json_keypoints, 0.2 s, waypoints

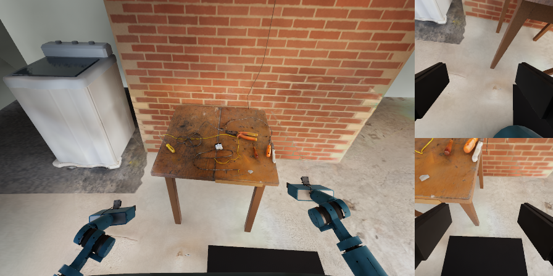R 598 -416 89, 75 0 -66, -3 -100 -3, 72. L 525 366 19, 68 -2 -73, 7 -99 8, 72. Base. Camera 60 -2 847, 76 0 -65, -1 -100 0
{"right": {"points": [507.8, -416.0, 168.0, 599.4, -370.5, 90.0, 596.8, -462.4, 87.7]}, "left": {"points": [442.9, 368.0, 106.1, 528.0, 320.2, 22.4, 522.0, 411.7, 14.7]}, "base": [0.0, 0.0, 0.000]}

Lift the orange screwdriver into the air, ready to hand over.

{"right": {"points": [507.9, -416.1, 167.9, 599.3, -370.5, 89.9, 596.7, -462.5, 87.4]}, "left": {"points": [444.0, 335.7, 102.3, 525.2, 292.8, 12.4, 511.2, 383.3, 3.6]}}
